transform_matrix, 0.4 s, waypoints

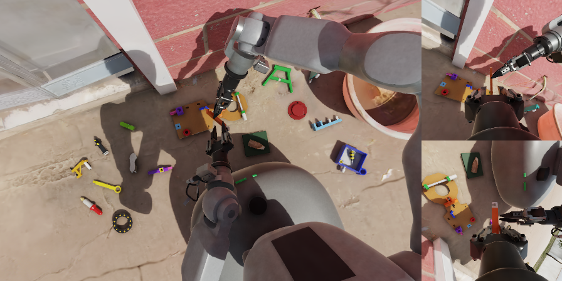R 438 43 281, -45 50 -74, -74 25 62, 20. L 396 42 276, 75 -25 -62, 14 -84 52, 33. Camera 312 99 1142, 5 -2 -100, -32 -95 0
right matrix: -0.494 -0.742 -0.453 0.438 -0.832 0.252 0.495 0.043 -0.254 0.621 -0.742 0.281; gripper: 0.020
left matrix: 0.651 0.141 0.746 0.396 0.472 -0.844 -0.253 0.042 0.594 0.517 -0.616 0.276; gripper: 0.033

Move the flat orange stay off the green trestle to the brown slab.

right matrix: -0.494 -0.742 -0.453 0.438 -0.832 0.251 0.495 0.043 -0.253 0.621 -0.741 0.281; gripper: 0.000
left matrix: 0.652 0.143 0.745 0.414 0.472 -0.845 -0.251 0.037 0.594 0.515 -0.618 0.259
